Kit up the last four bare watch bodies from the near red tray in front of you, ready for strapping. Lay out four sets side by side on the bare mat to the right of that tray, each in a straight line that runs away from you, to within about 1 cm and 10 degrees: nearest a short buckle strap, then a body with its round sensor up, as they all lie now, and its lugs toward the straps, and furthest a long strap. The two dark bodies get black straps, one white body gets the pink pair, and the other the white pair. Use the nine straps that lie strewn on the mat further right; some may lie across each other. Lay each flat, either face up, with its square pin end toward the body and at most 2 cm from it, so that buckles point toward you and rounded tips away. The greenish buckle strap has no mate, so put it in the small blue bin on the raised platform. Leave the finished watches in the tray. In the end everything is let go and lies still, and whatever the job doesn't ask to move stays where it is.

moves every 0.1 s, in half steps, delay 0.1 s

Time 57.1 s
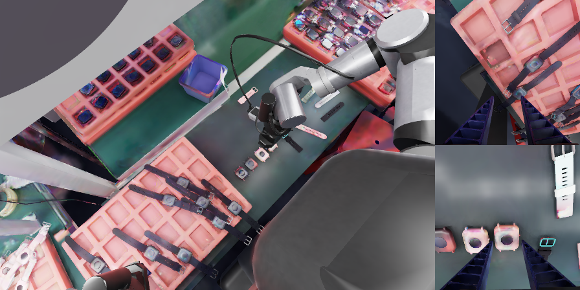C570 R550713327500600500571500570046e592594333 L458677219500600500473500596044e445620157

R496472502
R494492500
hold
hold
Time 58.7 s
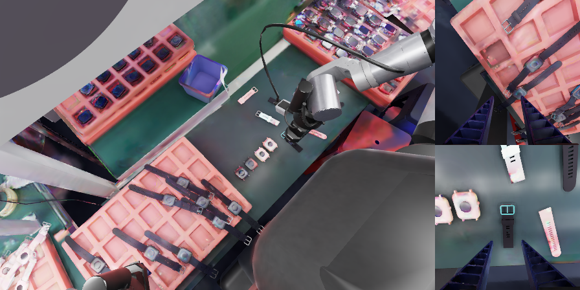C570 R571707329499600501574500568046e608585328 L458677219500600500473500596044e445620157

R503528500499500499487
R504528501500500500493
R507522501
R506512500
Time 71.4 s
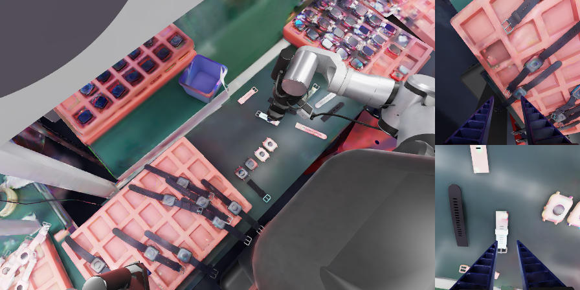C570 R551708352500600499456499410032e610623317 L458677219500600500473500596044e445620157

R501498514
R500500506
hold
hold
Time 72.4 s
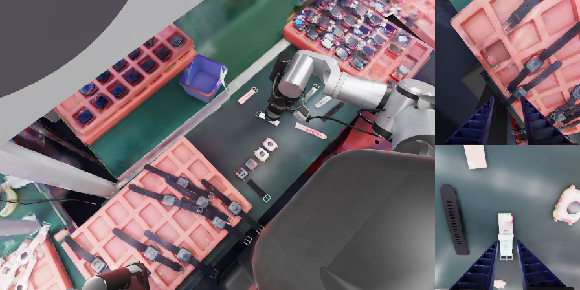C570 R551714354500600500450500413032e607626316 L458677219500600500473500596044e445620157

R501514499
R499504501501500499468
R499502501500500500468
R500502497500500500482
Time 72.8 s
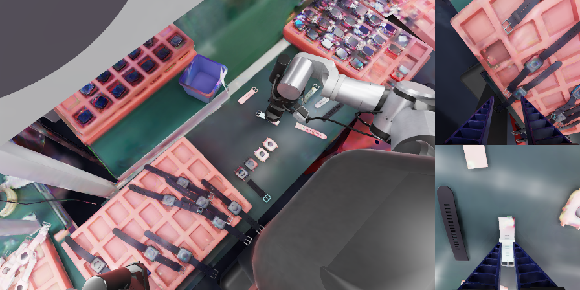C570 R551717355500600500450500413018e607627316 L458677219500600500473500596044e445620157

R500502497500500500482
R500502497500500500482
R500490497
R500478497
R500462503
R499452504
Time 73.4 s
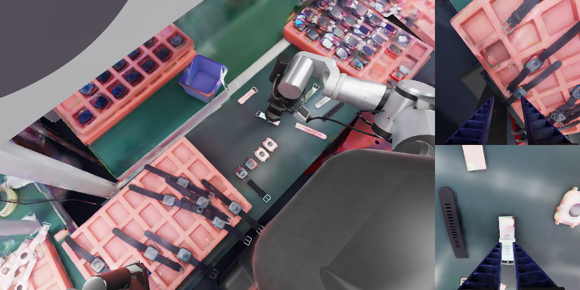C570 R551714354500600500450500413018e607626316 L458677219500600500473500596044e445620157

R499470504
R500490503
hold
hold
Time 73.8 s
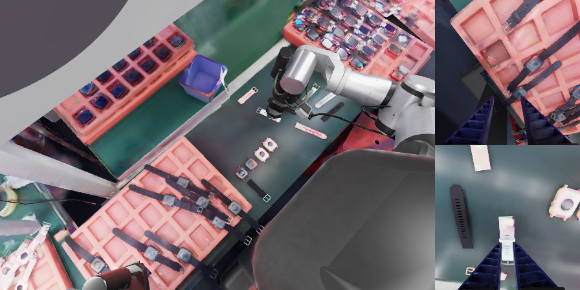C570 R551709354500600500450500413018e608623318 L458677219500600500473500596044e445620157

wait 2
R500498500500454500490
R500498500500406500490
R500500506500394500490
R500500506500394500490
R502500504501394499490
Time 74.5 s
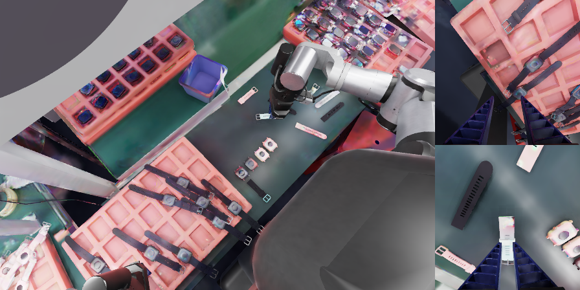C570 R551709354500600499515499401018e607620320 L458677219500600500473500596044e445620157

R500500503503396500490
R497500503500394500490
R499500504500394500490e480478520
R499498504500394500490e481476518
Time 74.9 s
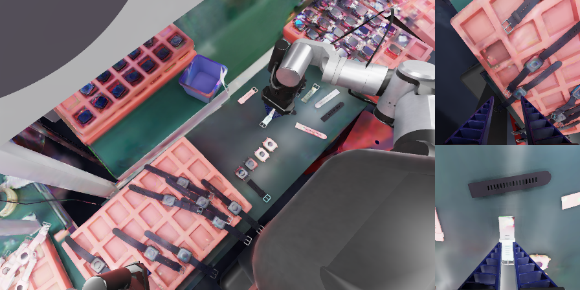C570 R551709354500600500582500443018e604618323 L458677219500600500473500596044e445620157

R502500504501394499490
R500498482500432500490
R503496460500468500490
R505496443500472500490
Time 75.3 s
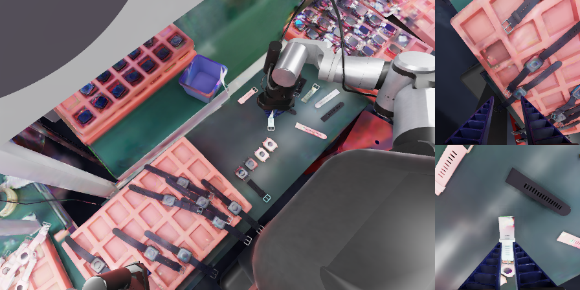C570 R551708350500600500600500502018e603614325 L458677219500600500473500596044e445620157

R505498435500470500490
R505496432500468500490
R506496430500468500490
R505496432500468500490
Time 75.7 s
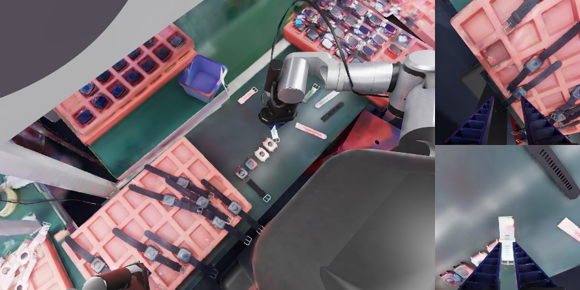C570 R552708338500600500598500521018e607612324 L458677219500600500473500596044e445620157

R506496430500468500490
R505496432500468500490
R506498430499468499490
R506500430499468499490
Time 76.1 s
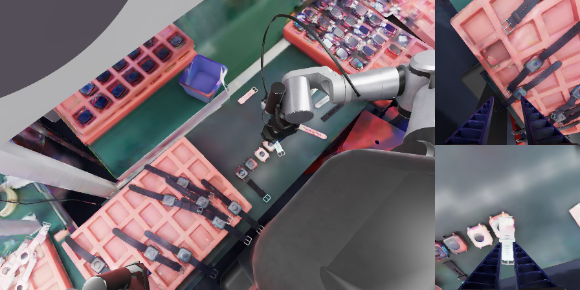C570 R553707325500600501590500543018e610611323 L458677219500600500473500596044e445620157

R506502430500468500490e501496501
R506508430499466501490e499504499
R503510433499468501490
R504526445499476499490
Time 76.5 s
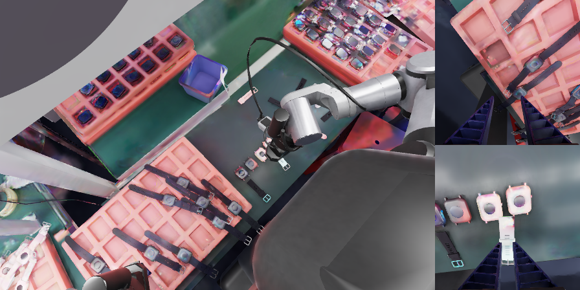C570 R554708311500600501578500563018e610612322 L458677219500600500473500596044e445620157

R503540457499482499490
R503528479500490500490
R504518493
R500520500
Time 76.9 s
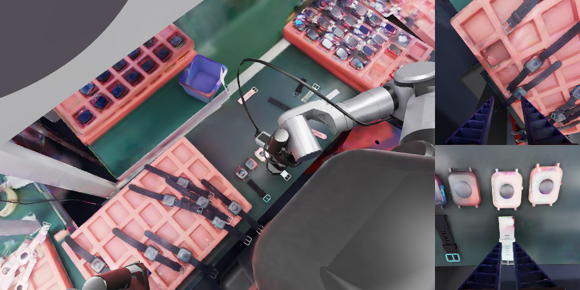C570 R554713304500600500571500571018e609617321 L458677219500600500473500596044e445620157

R501518499
R501512499
R500506500500500500515
R501504499500500500515
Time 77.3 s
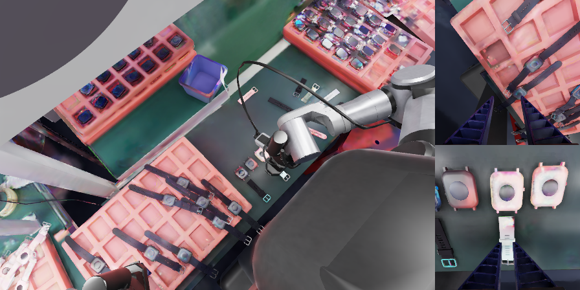C570 R555716304500600501571500571019e609618320 L458677219500600500473500596044e445620157

R500502500500500500512
hold
hold
hold
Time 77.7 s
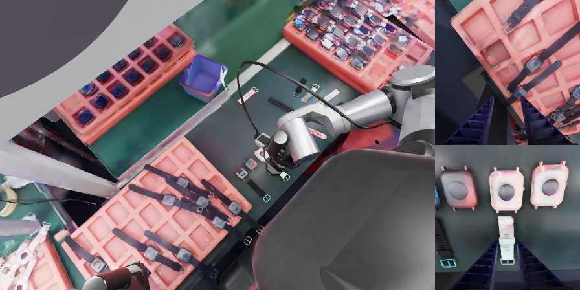C570 R555716304500600501571500570032e609618320 L458677219500600500473500596044e445620157

hold
R500490500
R500478500
R497464503
R497456503
R497470503
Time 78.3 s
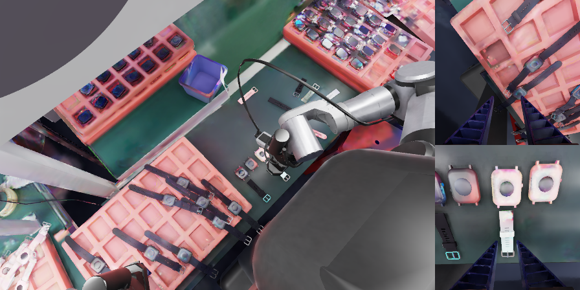C570 R555710304500600500571500570032e610616321 L458677219500600500473500596044e445620157

R497490503
hold
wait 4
R512498519500496500500
R528498535500490500500
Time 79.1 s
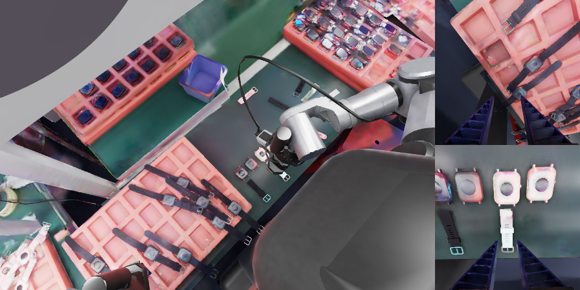C570 R555709304500600500570500571032e611613322 L458677219500600500473500596044e445620157

R541500547500490500500
R545500548499490499500
R548500554501488499500
R547500555501488499500
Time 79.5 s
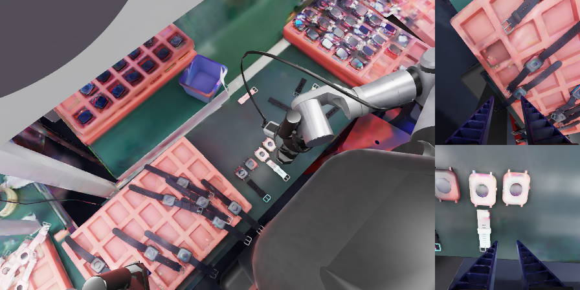C570 R563708314499600500564501577032e615604322 L458677219500600500473500596044e445620157

R550500552500488500500
R548500554500490500500
R550500552501490499500
R546500554501488499500
